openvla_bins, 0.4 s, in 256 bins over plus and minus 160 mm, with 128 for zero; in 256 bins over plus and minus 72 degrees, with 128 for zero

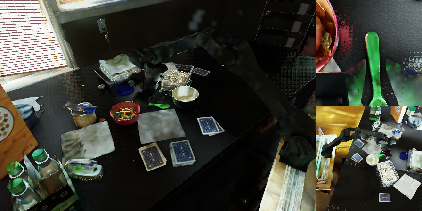R -51 -22 807, -21 64 74, 36 -65 67, 29. Camera 503, -6 -79 -61

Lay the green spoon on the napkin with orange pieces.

128 132 131 128 127 128 87
